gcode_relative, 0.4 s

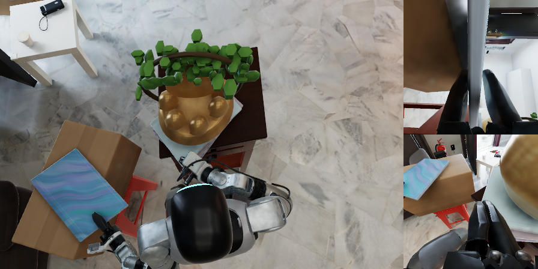R 221 41 832, 63 62 -47, 70 -72 0, 0. L 114 359 739, 86 51 -7, 6 4 100, 20. Camera -12 6 1868, 28 -4 -96, -20 -98 -2

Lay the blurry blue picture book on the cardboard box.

T2 G91 G1 X0.1 Y0.0 Z0.4 A0.0 B-0.4 C-0.1 S78.0
